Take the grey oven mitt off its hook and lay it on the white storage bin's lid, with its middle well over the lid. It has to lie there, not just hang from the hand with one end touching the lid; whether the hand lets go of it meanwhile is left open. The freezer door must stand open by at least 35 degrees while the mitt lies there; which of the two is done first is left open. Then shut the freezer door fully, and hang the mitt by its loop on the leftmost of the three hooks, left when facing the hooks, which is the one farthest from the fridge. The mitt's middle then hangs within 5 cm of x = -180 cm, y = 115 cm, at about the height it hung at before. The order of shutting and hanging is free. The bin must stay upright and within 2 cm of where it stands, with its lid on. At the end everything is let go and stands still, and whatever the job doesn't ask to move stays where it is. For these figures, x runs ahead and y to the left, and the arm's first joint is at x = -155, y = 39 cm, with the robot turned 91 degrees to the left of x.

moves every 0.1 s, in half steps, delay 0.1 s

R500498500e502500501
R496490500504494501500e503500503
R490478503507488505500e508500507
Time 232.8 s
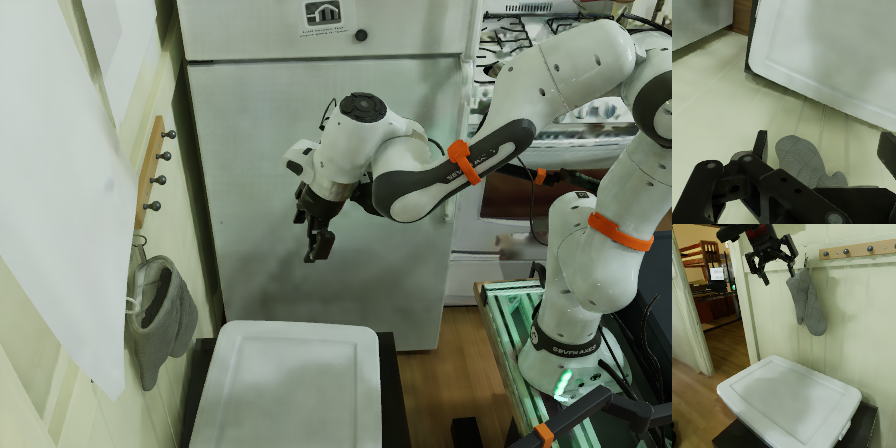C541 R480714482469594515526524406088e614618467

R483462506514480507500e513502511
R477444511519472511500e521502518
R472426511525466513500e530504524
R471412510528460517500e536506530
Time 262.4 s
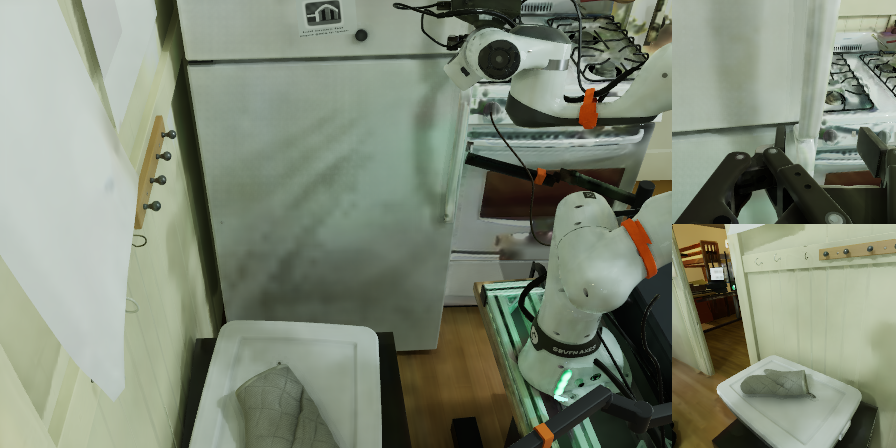C541 R572664598506534594600500494062e668645471

hold
R500500513
R501500526
R503500550
R505502574
R497500588
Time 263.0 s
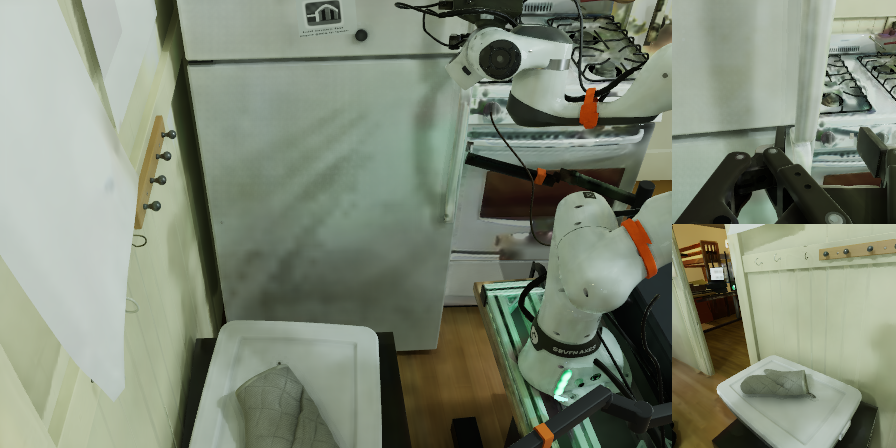C541 R574664600507534594600500493062e668645472

R492500595
R487498587
R484496577
R483494562
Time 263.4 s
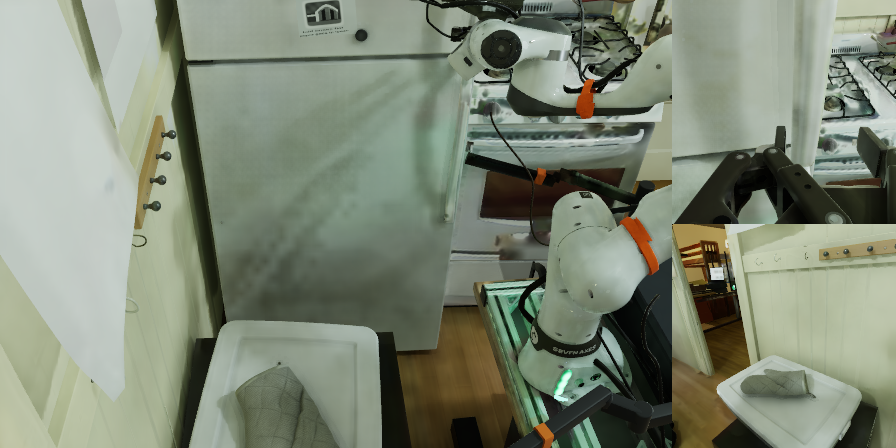C541 R576665611507534594600501492062e667645478

R485494552
R485494539
R487496529
R485496522500496496460
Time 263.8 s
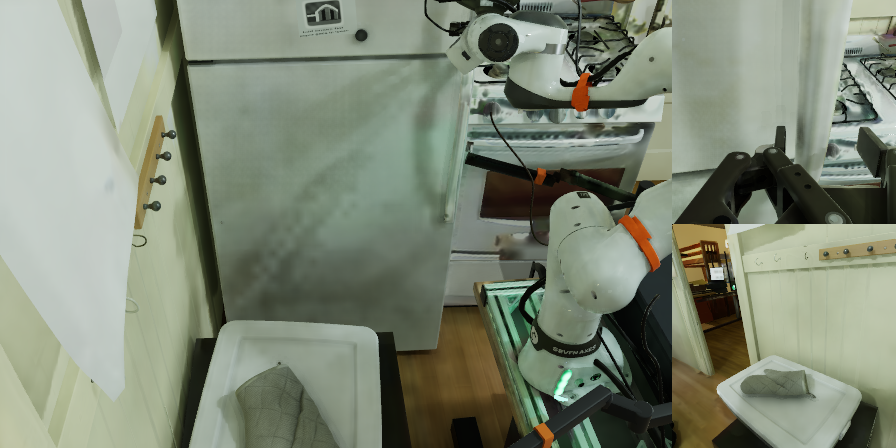C541 R576665616507534594600501492062e665643481

R486498520500496496460
R487498519499496497460
R487498519499496497460
R489498517499498497462
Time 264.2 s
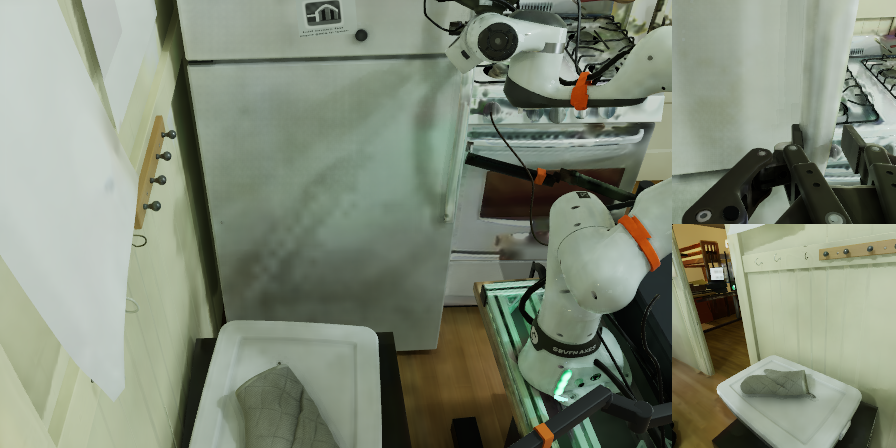C541 R575665616506534594600501493033e664643481

R501498515500500496472
R499498515499500497472
R499498515499500497472
R499498515
R501498515
R499498515
R499498515
R499498508
R500498500499502497490
R499498480499506497490
R496498458499510497490
R494498430499516497490
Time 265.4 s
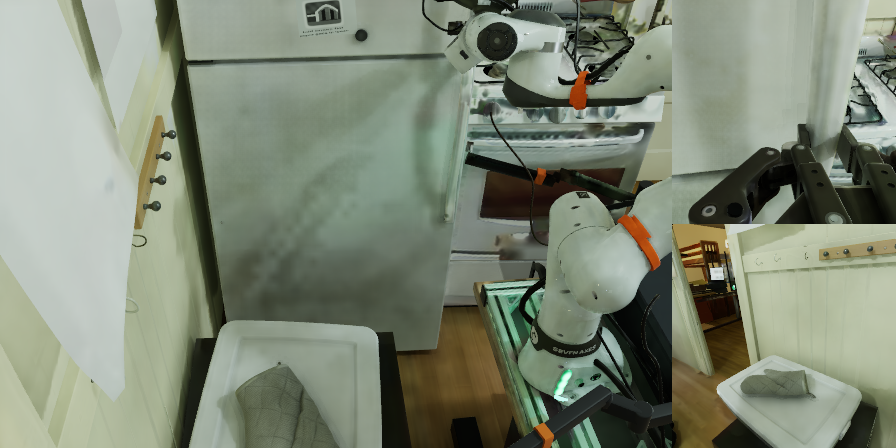C541 R574665616506534594600501493028e664642481

R493498404499518497490
R492498412501516498490
R488498406501516498490
R487498403501516498490
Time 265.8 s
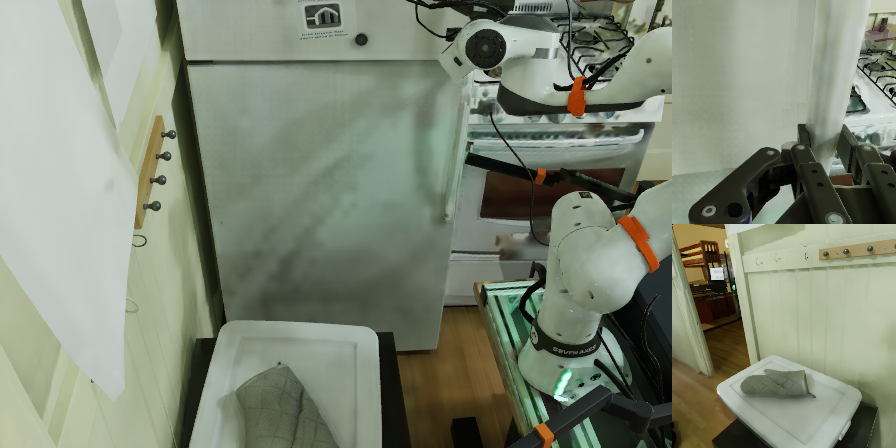C541 R574665606513535593599500486028e663641477

R484498398500516500490
R480498392500516500490
R478498392502516501490
R476498393502516501490
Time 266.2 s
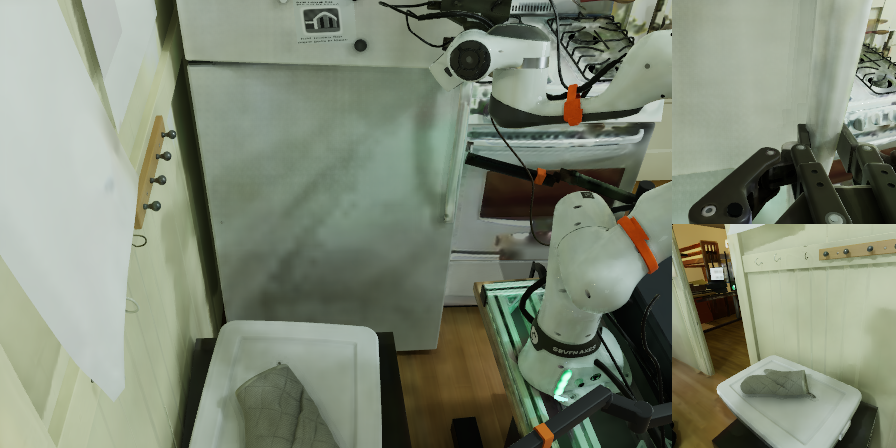C541 R572665593522535591597499477028e662639473

R473498394502516501490
R471498395502516501490
R469498399502516501490
R467498398502516501490
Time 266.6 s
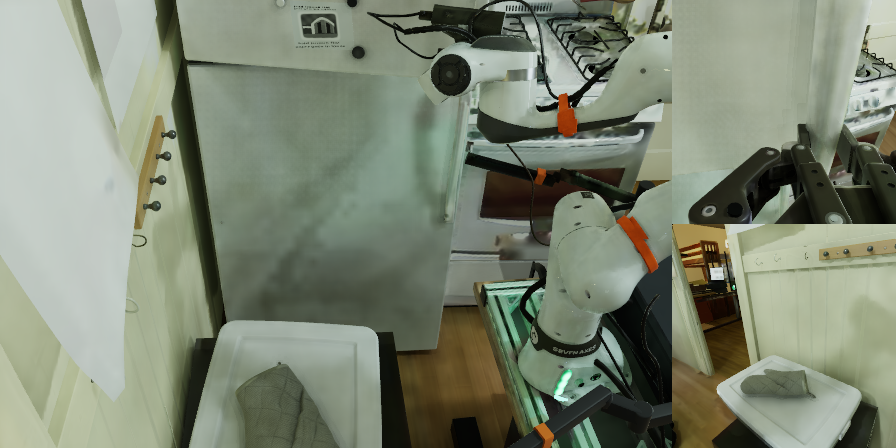C541 R569665578530535589595499469028e659636470

R465498399500516500490
R464498401500516500490
R461498403500516500490
R457498403500518500490
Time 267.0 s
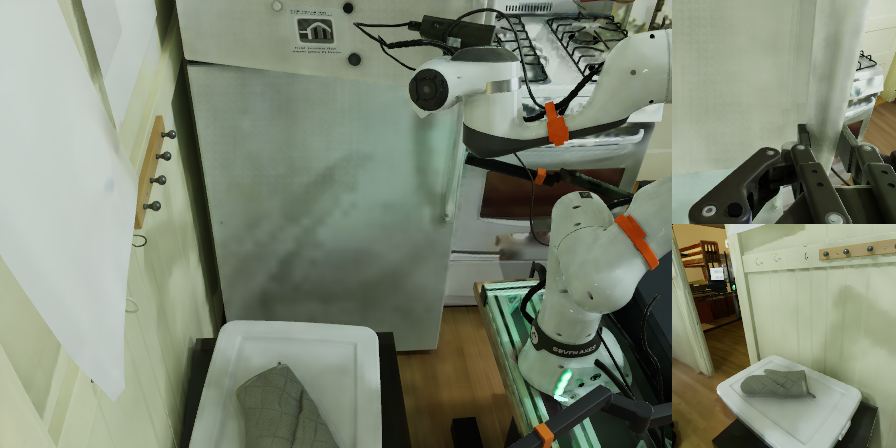C541 R565665564537534587592500461028e653632469

R458498406500518500490
R454498404500518500490
R452498405500518500490
R451498407500518500490
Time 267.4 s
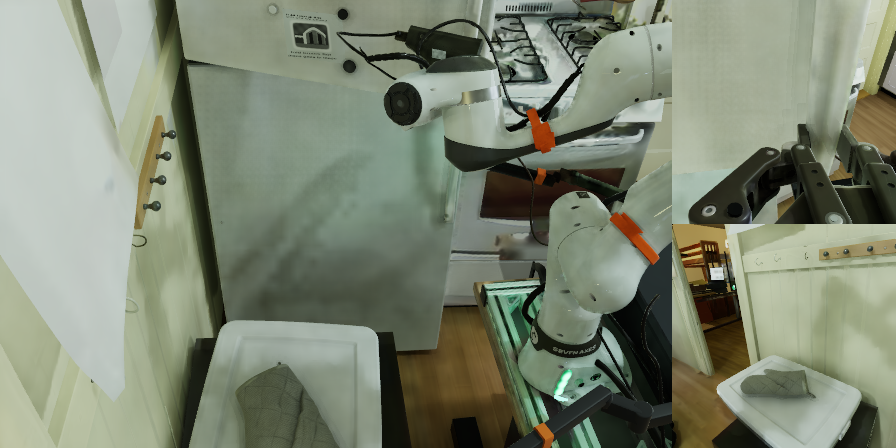C541 R560665551543534583589500454028e645627469

R447498408500520500490
R445498407498520499490
R444498409498520499490
R442498410498520499490
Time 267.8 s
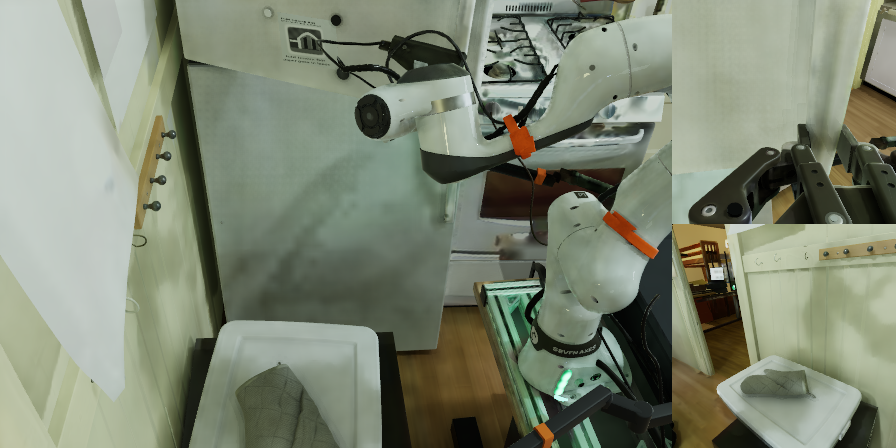C541 R553664539550534580585500447028e634623468

R438498409498520499490
R439498411498520499490
R438498415498520499490
R441498423498518499490
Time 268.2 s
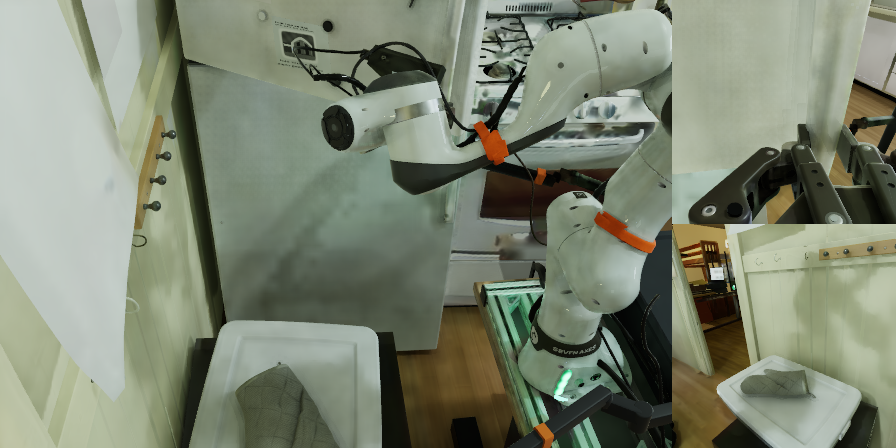C541 R546664527557534575580500440028e621619467

R448498434500516500490
R457498448500514500490
R465498457500512500490
R469498463497510501490
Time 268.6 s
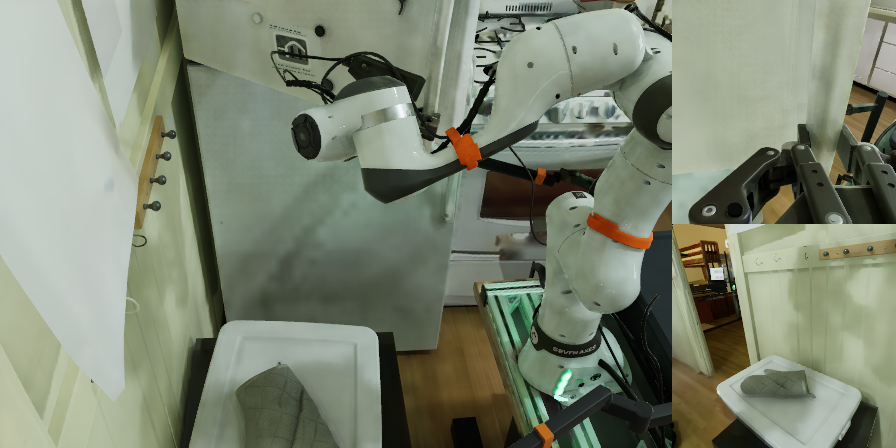C541 R540664518562534571576500435028e610618466

R473498469497508501490
R476498472497508501490
R479498475497506501490
R482498480497506501490
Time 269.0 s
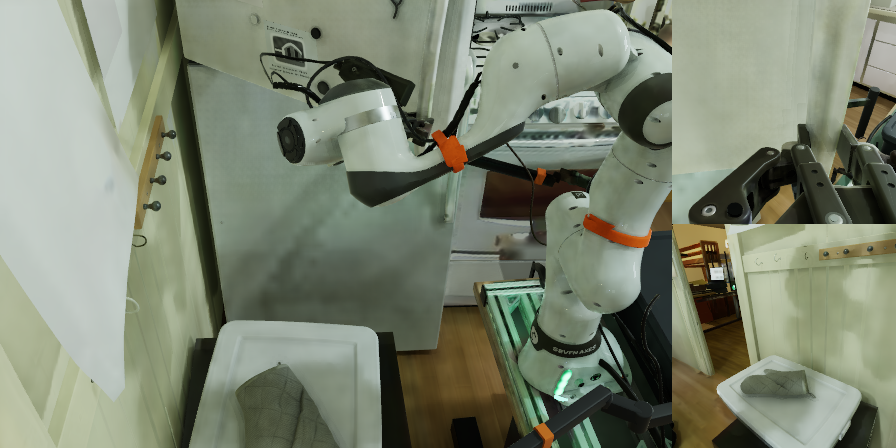C541 R537664514564534569574500432028e605618465

R484498481
R484498481497506501490
R484498481
R487498484
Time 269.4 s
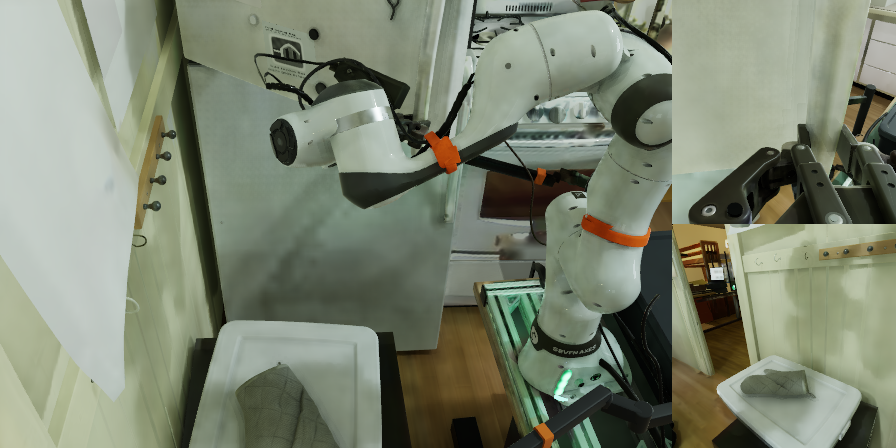C541 R535664512565534568573500431028e602618465

R490498488
R492498493
R494498493
R496498494
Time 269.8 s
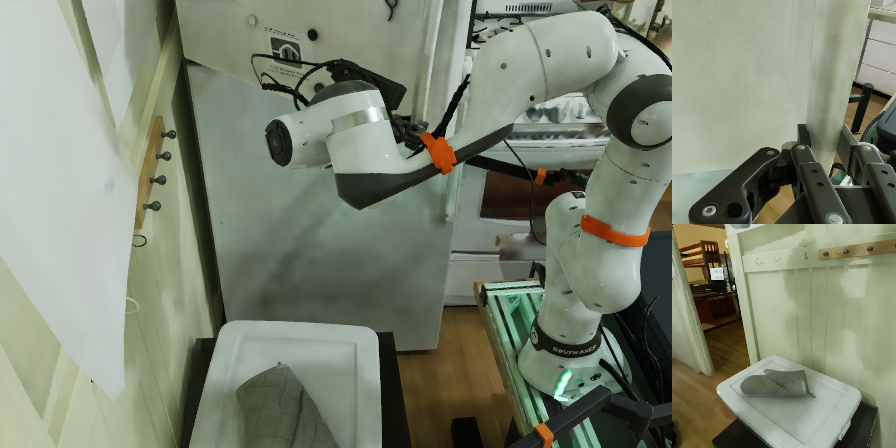C541 R534664511565534568572500431028e601618465

R496498494
R496498494
R496498494
R506498507497500501490
R516498519497496501490
R533498542497492501490
R552498566497486501490
R564498581497482501490
R570498594497480501490
R569498600499478502490
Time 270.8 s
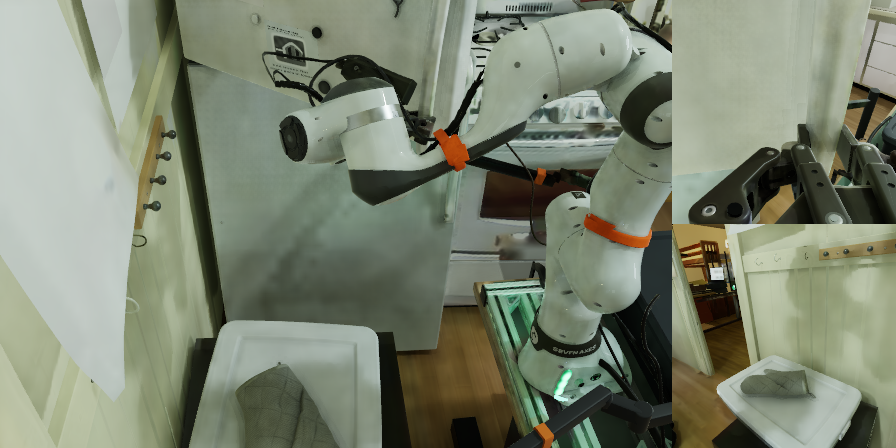C541 R539664517563534570574499433028e608618466

R569498602499476502490
R552498579499480502490
R548498578499478502490
R545498579499478502490
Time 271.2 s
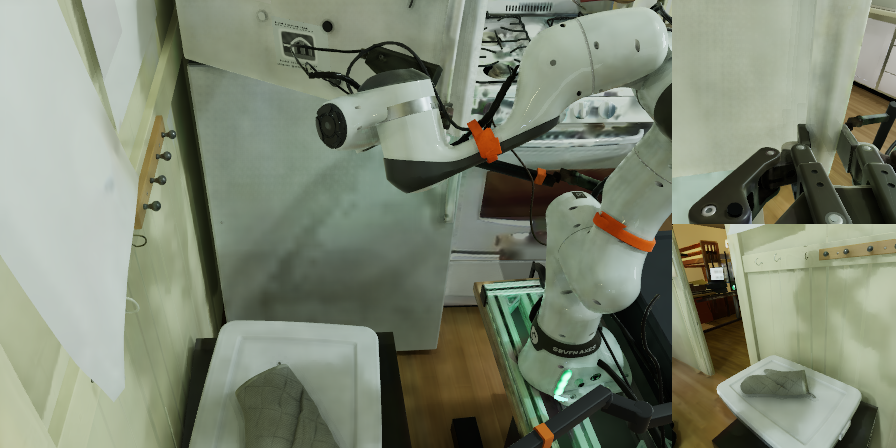C541 R548665529558534574579499439028e621619468

R548498588499476502490
R538498570499480502490
R537498573499480502490
R537498578499478502490
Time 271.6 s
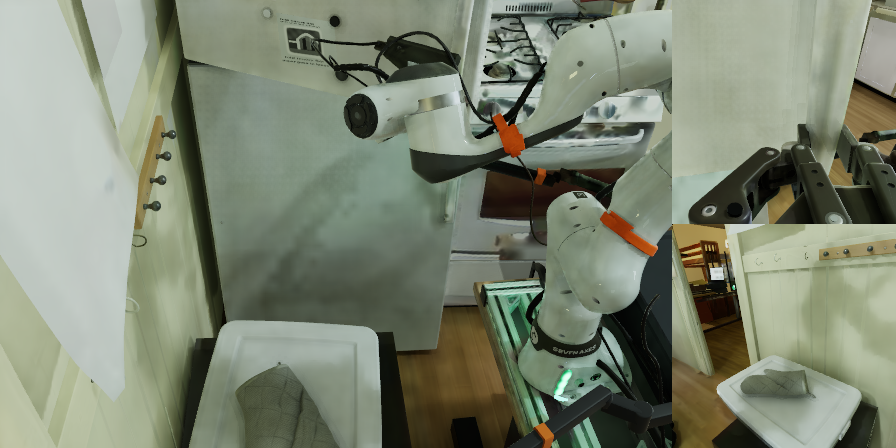C541 R554665539553534578583499444028e632622469

R540498587500476500490
R532498569500480500490
R529498572499480502490
R528498574499478502490
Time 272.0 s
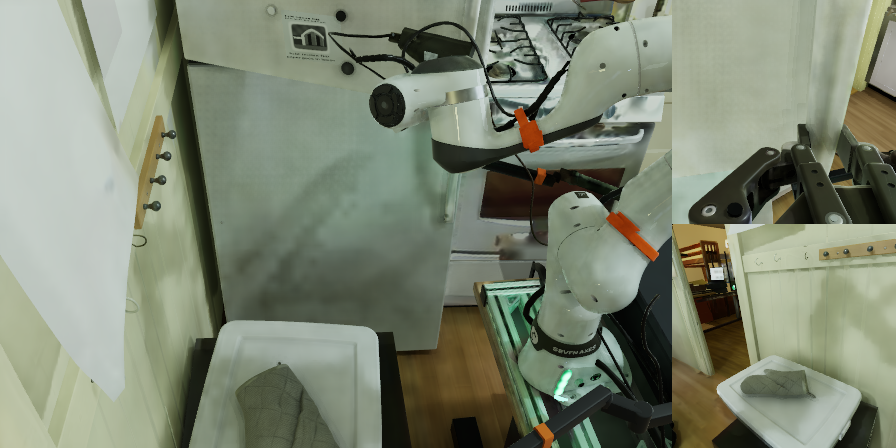C541 R559665550547534581587499450028e642626470

R531498584500476500490
R523498564500480500490
R522498568499480502490
R521498570499478502490
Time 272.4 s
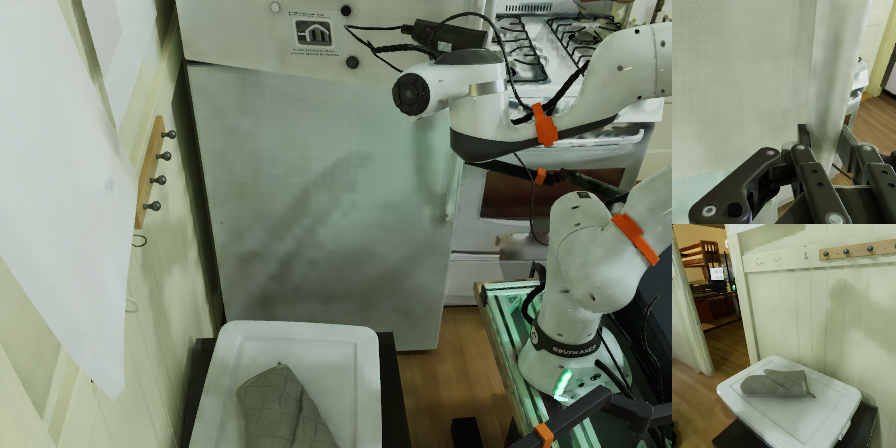C541 R564665561541534584590499456028e650630470

R523498581500476500490
R518498562500480500490
R515498563500480500490
R514498565500480500490
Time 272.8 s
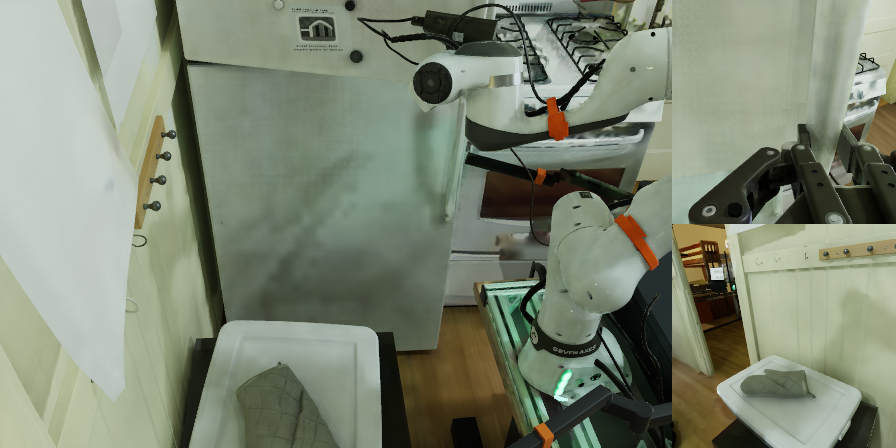C541 R568665573535534587593499463028e656634470

R516498576500478500490
R513498558500482500490
R509498561499480502490
R510498566499480502490
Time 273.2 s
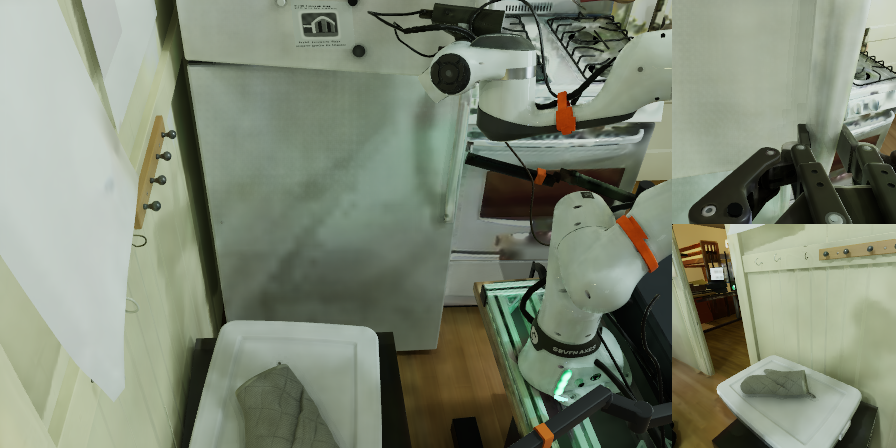C541 R571665584529534590595499470028e659636471

R511498579497478501490
R510498587497478501490
R510498589497478501490
R505498566497482501490
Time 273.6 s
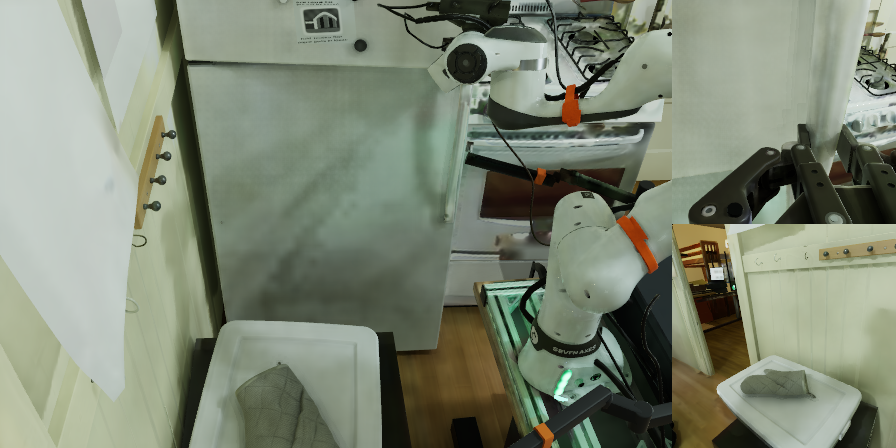C541 R573665596521534592598500478028e661638473

R504498559498484499490
R504498559498486499490
R502498558498486499490
R503498556498486499490
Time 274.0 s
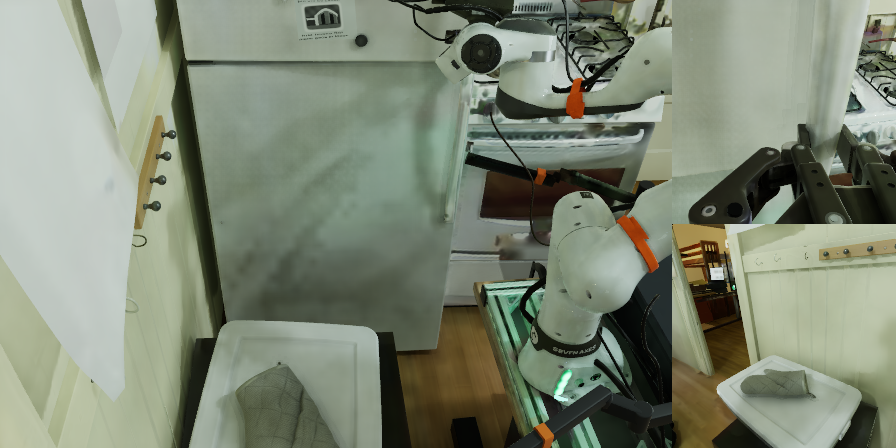C541 R574665606514534593599500485028e662640476

R501498549498488499490
R501498543498490499490
R500498534498492499490
R500498530498494499490
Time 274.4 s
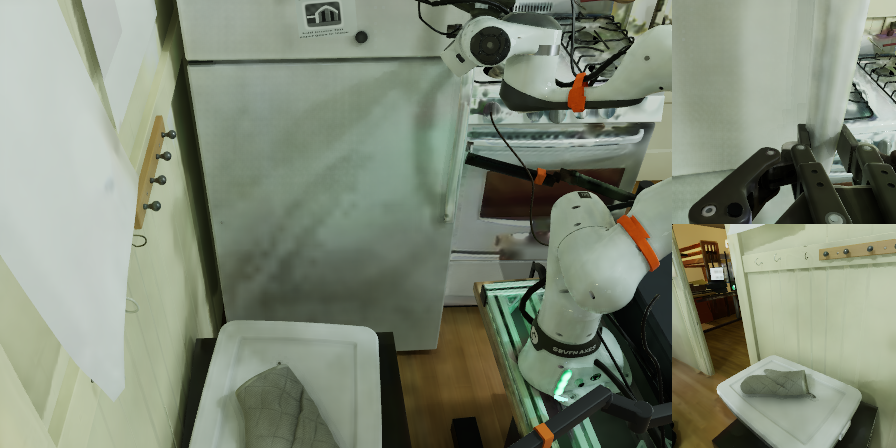C541 R574665613509534594600500490028e663641479

R499498525
R500498523501494498490
R501498522
R499498521
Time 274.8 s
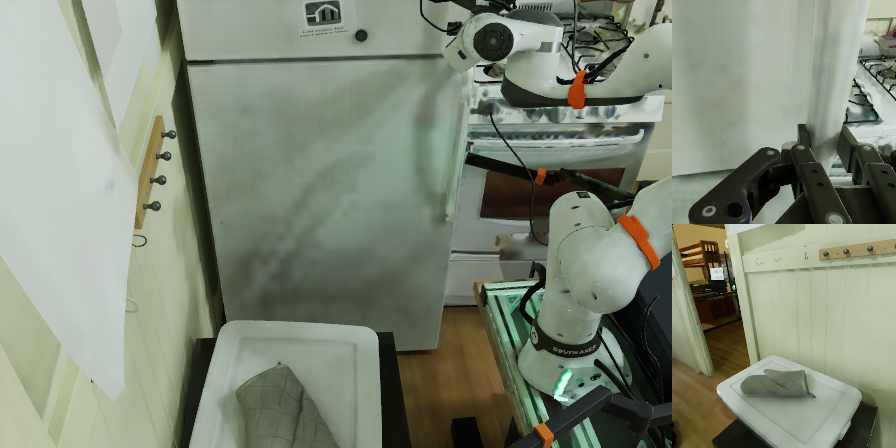C541 R574665616507534594600500492028e663641481

R499498519
R499498521
R499498521
R499498521
R499498521499496497534
R499498521499496497534
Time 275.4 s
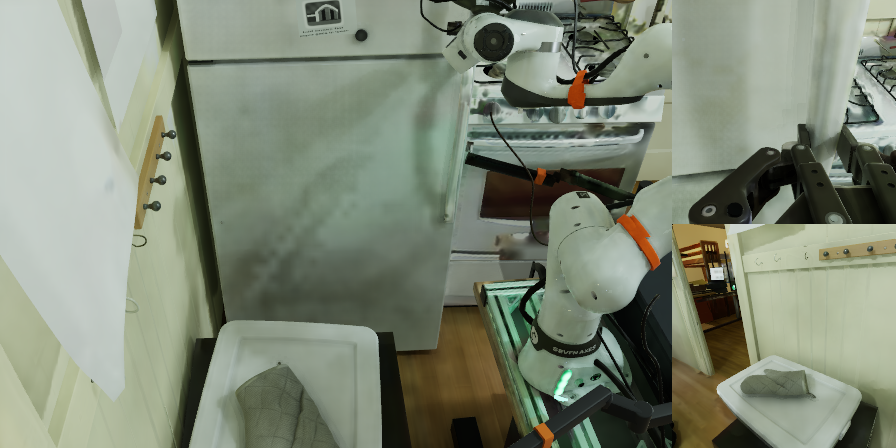C541 R574665616507534594600500492028e663641481

R499498521499496497534
R499498515500496500525
R495498507500498500515
R496498500500498500506
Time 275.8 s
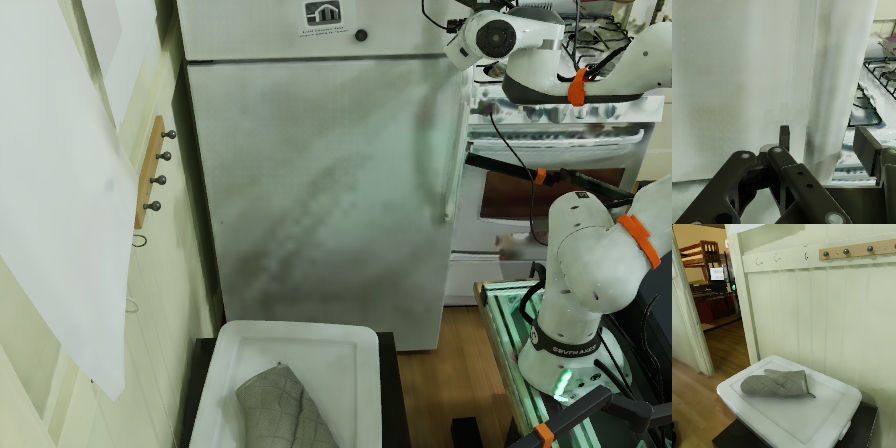C541 R575664619506534594600500494059e662642483

R499500497
hold
hold
hold
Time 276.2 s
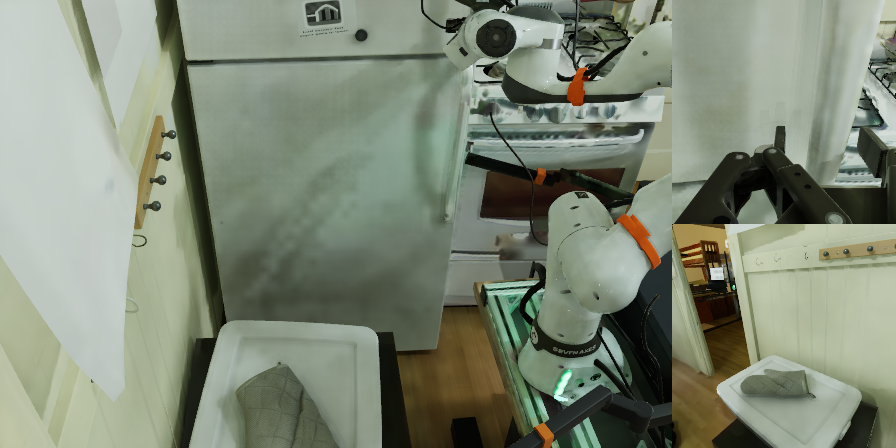C541 R574664619505534594600500495062e662641483

hold
R501502496
hold
R502502484
R500502470
R500502442
R501500423
R503502429
R509504431
